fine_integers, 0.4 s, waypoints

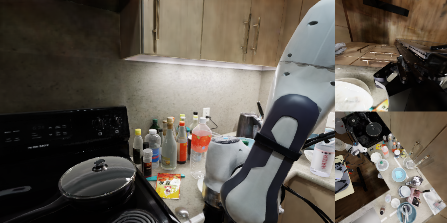R 476 173 -4, 3 0 -100, -20 98 0, 12. Camera 172 475 490, 89 -42 -20, -42 -91 2
47555,17283,-398,-3170,30941,25,1193

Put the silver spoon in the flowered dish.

46780,14936,8114,-3153,30980,28,0
